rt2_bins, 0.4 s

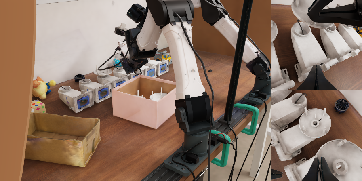R 548 -56 141, 36 57 -74, 86 -52 2, 4. L 476 -32 105, 66 -55 -50, -43 -83 35, 0. Camera -289 807 480, 61 -69 -40, -75 -66 -1

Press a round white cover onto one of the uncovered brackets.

0 132 130 115 127 128 129 255 128 128 128 128 128 128 255
